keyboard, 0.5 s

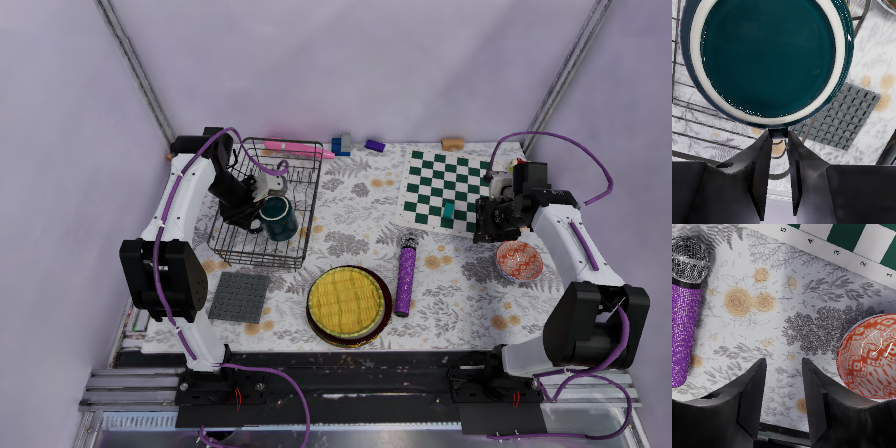R 353 775 497, -17 87 45, 98 12 14, 34. L -209 732 513, 41 91 8, 23 -1 -97, 13. Camera 917, 0 82 57, 100 0 0

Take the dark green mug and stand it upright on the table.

R> a59 r38 w16 i1 e2 j21 z6 L> d44 r4 s10 i2 q11 l17 x13
